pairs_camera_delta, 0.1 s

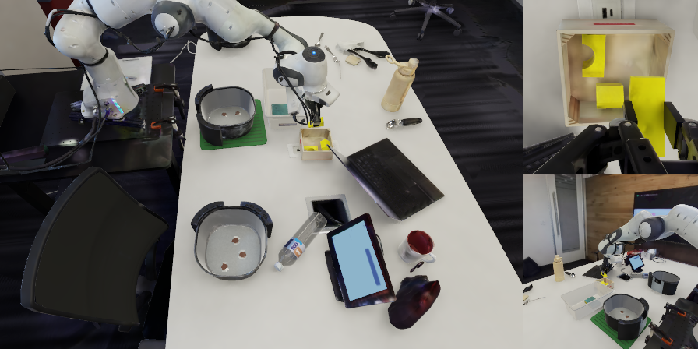R 216 -215 1293, 15 47 87, -4 -88 48, 28. Camera 1120, 0 -55 -83

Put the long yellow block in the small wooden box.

position x=+0 y=+10 z=+17 rotation rx=+0.9 ry=+0.5 rz=-0.6 grip=-28
